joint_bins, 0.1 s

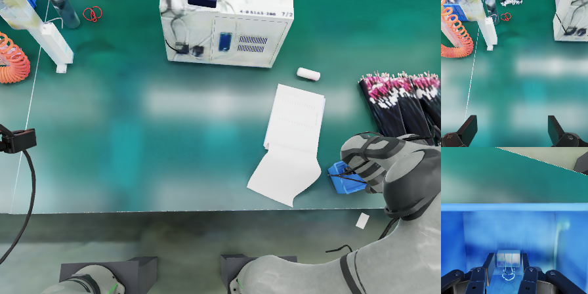R joints -47 37 0 -126 0 164 116, 366 -642 34, 0 1 -100, -28 96 1, 38. L joints 5 -64 6 -160 2 126 7, 352 307 501, 50 0 -86, 0 -100 0, 88. Camera 163 -54 1047, 28 -9 -96, -2 -100 8

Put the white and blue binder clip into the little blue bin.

127 126 129 127 128 128 127 137 128 128 128 128 128 128 128 255
